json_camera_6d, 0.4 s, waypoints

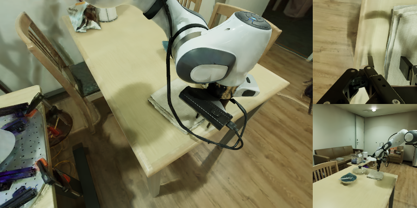R 170 58 543, -1 61 79, -66 -60 45, 45. Camera 486, 0 -62 -79
{"arm": {"position": [0.170, 0.058, 0.543], "rotation": [-0.749, 0.520, -0.411, -0.662, -0.598, 0.451], "gripper": 0.045}}

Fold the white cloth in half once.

{"arm": {"position": [0.171, 0.059, 0.544], "rotation": [-0.749, 0.520, -0.410, -0.662, -0.598, 0.452], "gripper": 0.041}}
